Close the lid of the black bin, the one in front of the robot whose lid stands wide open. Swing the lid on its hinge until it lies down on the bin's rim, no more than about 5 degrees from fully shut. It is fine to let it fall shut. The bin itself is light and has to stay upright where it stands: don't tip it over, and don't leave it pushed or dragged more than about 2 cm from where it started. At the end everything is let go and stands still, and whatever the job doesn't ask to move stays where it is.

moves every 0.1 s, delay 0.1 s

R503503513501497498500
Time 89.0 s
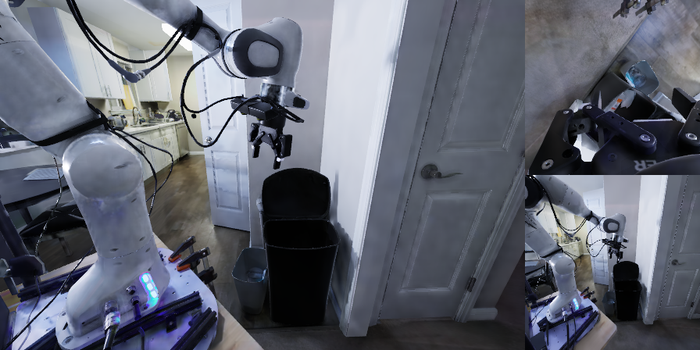C519 R500544394484598509434482573087e411446332

R507506525501495496500
R512510546502491493500
R515514561502487491500
R519517575503484490500
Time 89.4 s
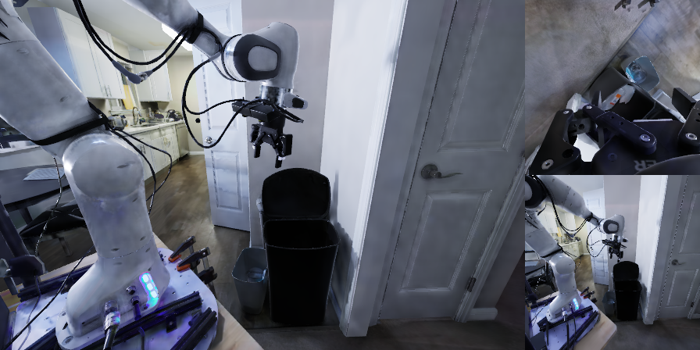C519 R502546403490599510429486569087e414445335

R522518582503482489500
R526519586504482489500
R528519588504481489500
R529520588504481489500
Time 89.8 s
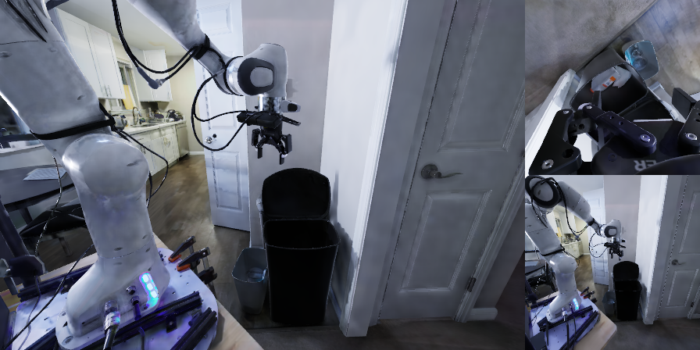C519 R507552427501599513417493555087e422444346

R529520589503481489500
R529520590503481488500
R530520591503481488500
R530520591503481488500
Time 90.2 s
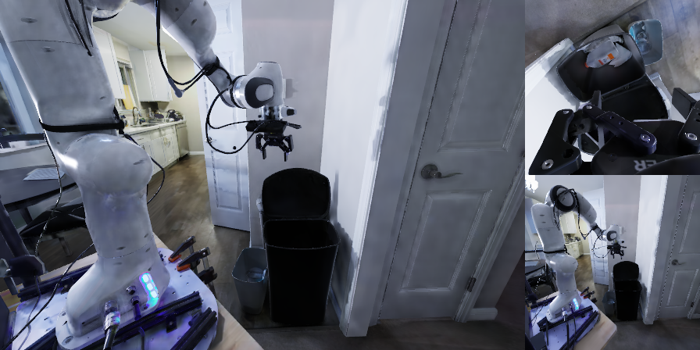C519 R513557452510598518408503539087e432447361

R531520591503481487500
R532520590503481487500
R532520591503480486500
R533520591503480486500
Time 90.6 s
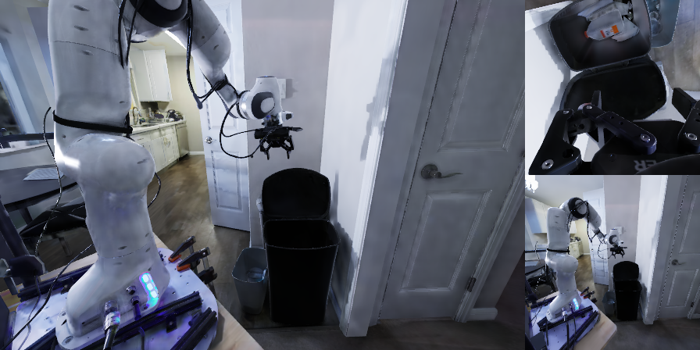C519 R519563477518595524403513522087e441454378

R533519592503480486500
R531518585502482487500
R529516579502484487500
R525512565502487489500
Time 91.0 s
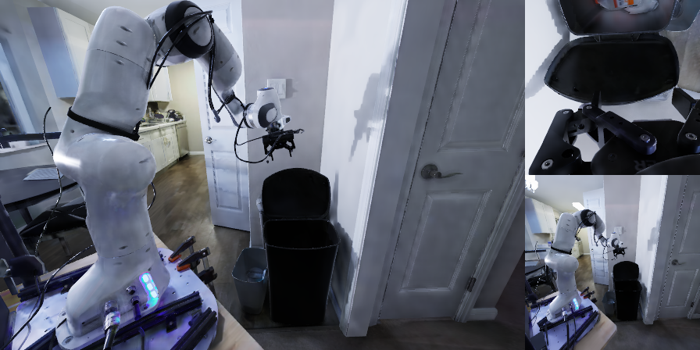C519 R526569500525592531403524506087e447464391

R522509553502489491500
R517504535501492494500
R513500522501495496500
R510497513500496497500
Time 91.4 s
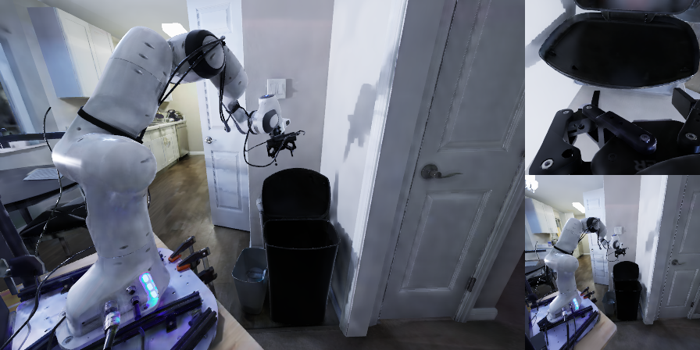C519 R529572512527590534404529500087e451472399

R507496508500497498500
R505496506500498498500
R505497504
R504498503
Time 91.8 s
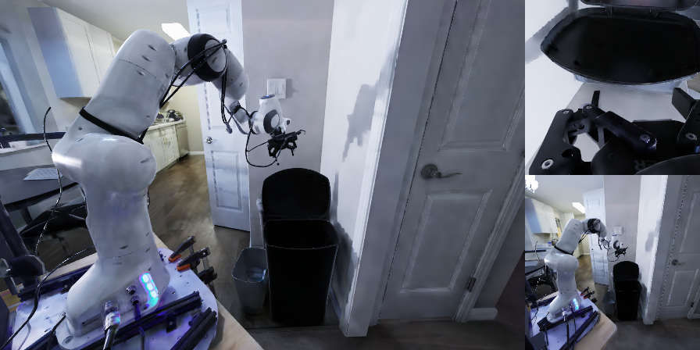C519 R530571513528589535405531499087e451473400

R503500502
hold
hold
hold
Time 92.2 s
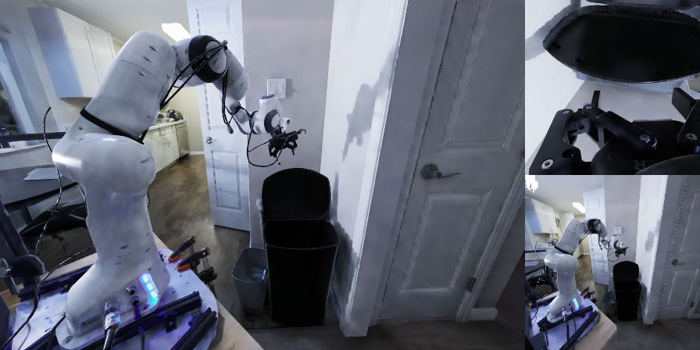C519 R531571514529589535405532498087e452474400

hold
R499499499
R498499499
R498499499
R499499498
R499499498
R499499498
R499499498
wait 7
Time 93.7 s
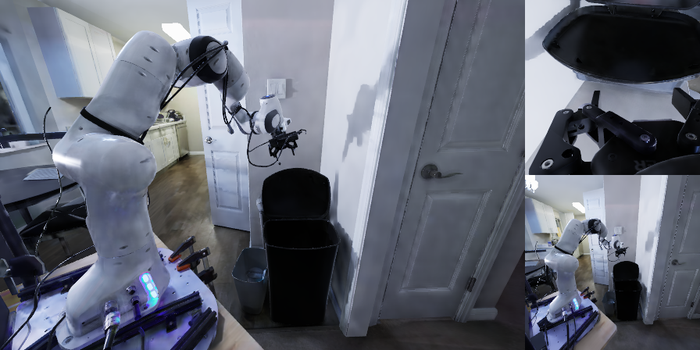C519 R531571514529589535405531498087e452474400

hold
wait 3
R497507513
R495513526
R495515532
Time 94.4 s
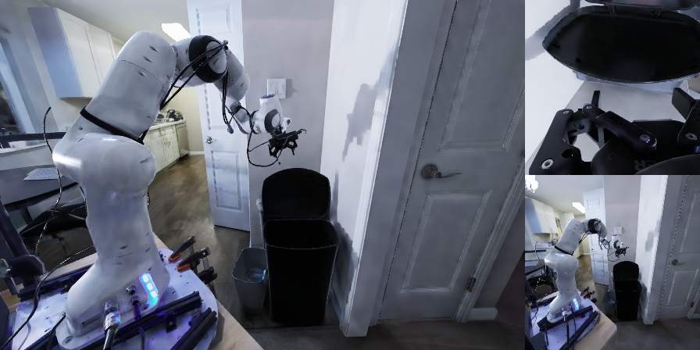C519 R530571514528590535405531497087e452475401

R497520543
R500525549
R502526550502501499500
R504530551
